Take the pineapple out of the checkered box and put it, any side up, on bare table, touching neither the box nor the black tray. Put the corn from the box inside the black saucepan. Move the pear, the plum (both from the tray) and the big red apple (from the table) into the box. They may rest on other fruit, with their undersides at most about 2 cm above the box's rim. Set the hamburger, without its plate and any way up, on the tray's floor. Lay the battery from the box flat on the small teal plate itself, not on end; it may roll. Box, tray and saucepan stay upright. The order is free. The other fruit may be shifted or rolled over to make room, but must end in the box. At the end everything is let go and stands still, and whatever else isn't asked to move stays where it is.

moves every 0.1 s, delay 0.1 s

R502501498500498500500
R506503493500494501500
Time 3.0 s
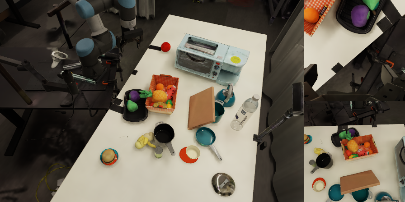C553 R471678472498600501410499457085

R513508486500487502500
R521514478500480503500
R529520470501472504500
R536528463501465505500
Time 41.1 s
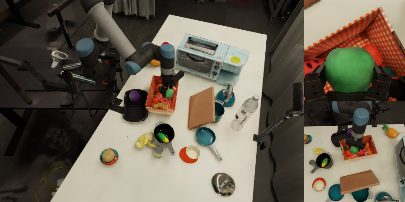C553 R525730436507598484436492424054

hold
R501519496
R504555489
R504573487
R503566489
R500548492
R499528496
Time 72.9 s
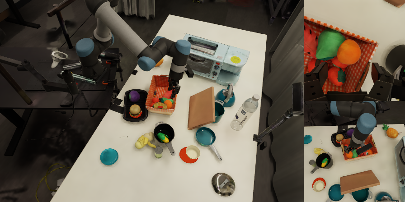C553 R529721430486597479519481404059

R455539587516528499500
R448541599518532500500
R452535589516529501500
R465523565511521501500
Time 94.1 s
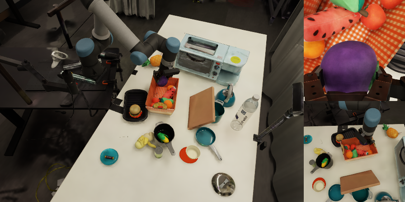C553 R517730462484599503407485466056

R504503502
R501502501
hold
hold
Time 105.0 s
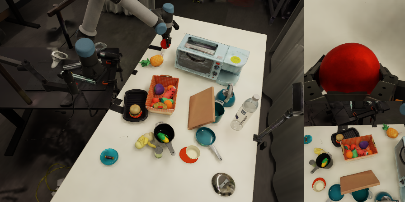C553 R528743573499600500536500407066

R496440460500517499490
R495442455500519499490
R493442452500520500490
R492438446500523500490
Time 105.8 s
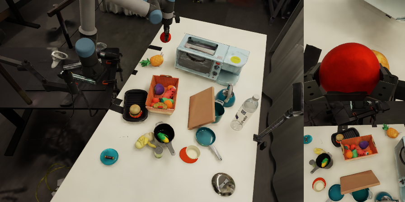C553 R525711550499600500501500400066

R495454461500517499490
R496466471500512499490
R498479483500507499490
R499487491500504499490
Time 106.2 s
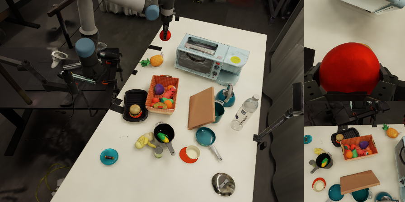C553 R524702541500600500488500401066

R500492495
R501494497
R501496498
R501497499
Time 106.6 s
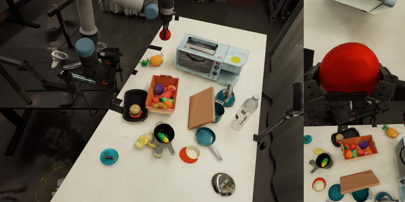C553 R524700540500600500486500401066

hold
hold
hold
hold
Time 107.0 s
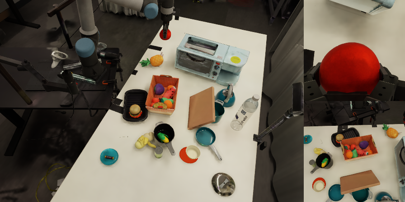C553 R524700540500600500486500401066

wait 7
R502503493500501501490
R506508472500505500490
R510515441500510500490
R513523405500516500490
R509531370500521500490
R506526390500518501490
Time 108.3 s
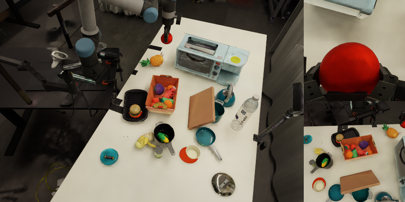C553 R527703524501600500477500403066

R497530371500521501490
R485533359500523501490
R484527385500519500490
R472530374500521500490
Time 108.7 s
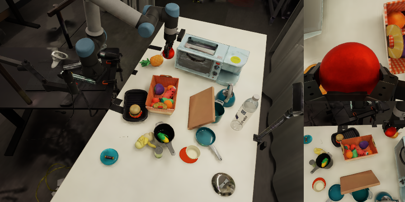C553 R527710493500600500460500408066

R462531373500522500490
R467525400500518500490
R460525402500518501490
R460523414501516501490
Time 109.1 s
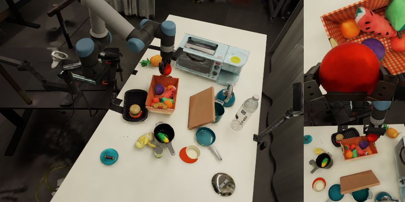C553 R520716466501600500446500416066

R464519430501513501490
R473514451501510500490
R482509470500506500490
R489506485500504500490
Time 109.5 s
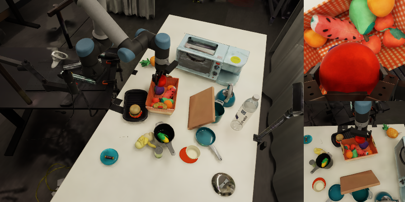C553 R513720450500600500438500422066

R494504493
R496503497
R497502499
R498502499
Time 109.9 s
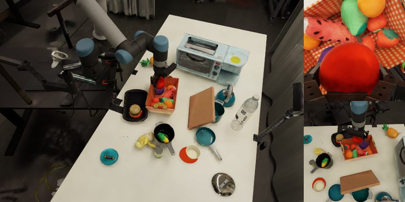C553 R512721448500600500437500423066

R498501500
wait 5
R501512499
R501540499
R500567500
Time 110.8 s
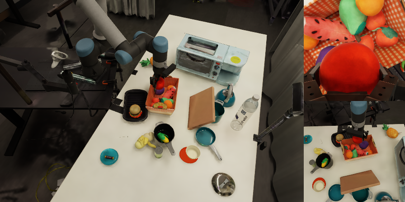C553 R512723448500600500436500423066

R499574501
R498559501
R498540502
R498522501
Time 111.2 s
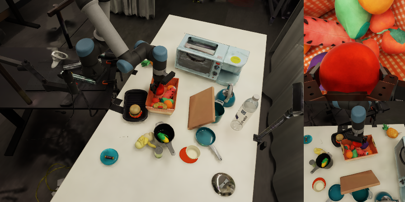C553 R511738448500600500436500423066

R499511501
R500506500
R500503500
hold
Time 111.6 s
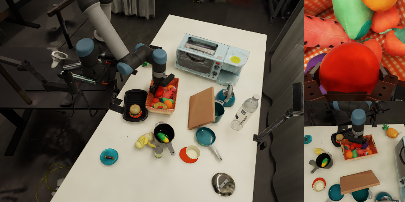C553 R511741449500600500436500423066

hold
hold
hold
R500500500500500500518
R500500500500500500518
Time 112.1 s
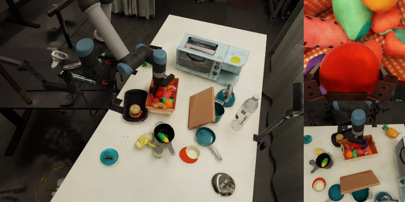C553 R511741448500600500436500423066

R500499501500500500518
R500499501500500500518
R500476501501500500515
R500453501
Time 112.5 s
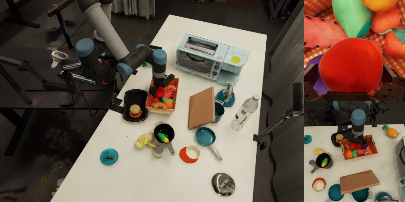C553 R511741449500600500436500423084

R500430500
R501414499
R501429499
R501424499
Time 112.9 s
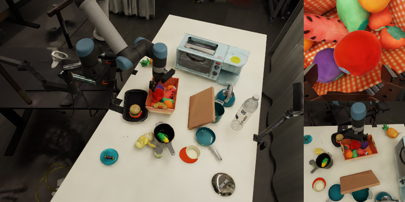C553 R511726449499600501436500423084

R501421499
R502436499
R502452499
R502470499
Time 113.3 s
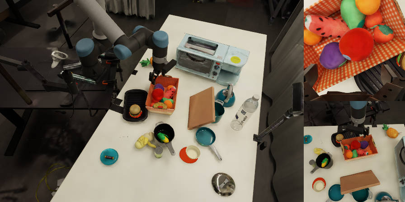C553 R511710449499600501436500423084

R502482499
R502489499
R501493499
R501496499
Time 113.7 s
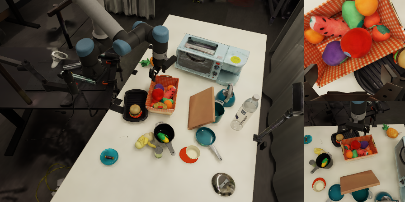C553 R511706449500600501436500423084

hold
hold
R500502500
R500503500
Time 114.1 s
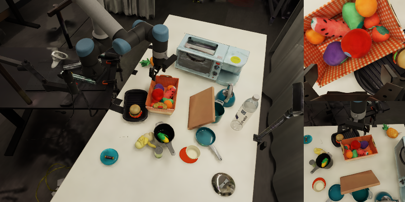C553 R511705448501600500436501423084

R500503500
R500503501
R499503501
R499503501
R499502501
